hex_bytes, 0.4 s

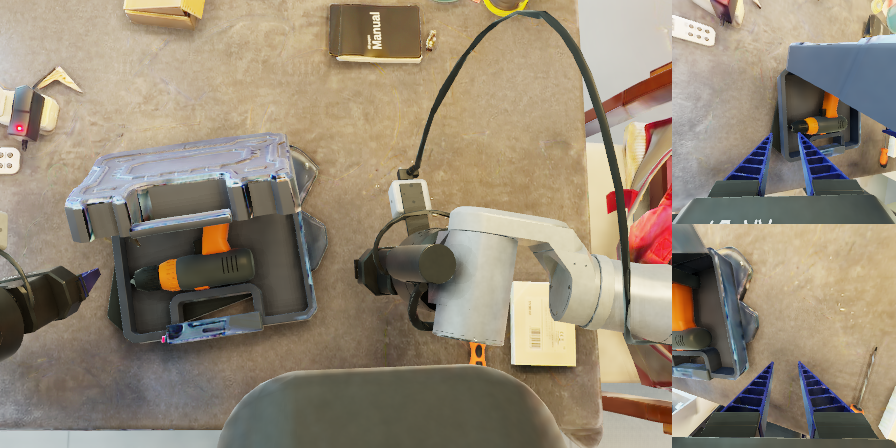R 66 939 98, -25 95 18, 97 23 9, 36. L -313 884 85, 25 87 43, 93 -33 13, 40. Camera 1007, 0 99 17, 100 0 0

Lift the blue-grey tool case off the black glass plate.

A166348C79048577D1A4C7E27D09838168037D99DF
